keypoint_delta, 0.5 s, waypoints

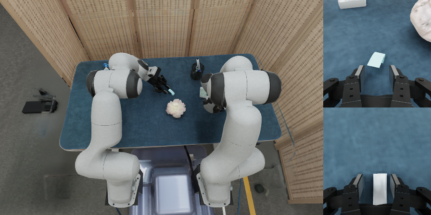R 386 1100 581, 49 87 -7, -15 1 -99, 40. L 15 1096 716, 72 64 -26, -34 0 -94, 36. Camera 1126, -1 89 46, 100 2 0

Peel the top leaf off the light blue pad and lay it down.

R499500497500500495501500504 L500498498500500503497501495
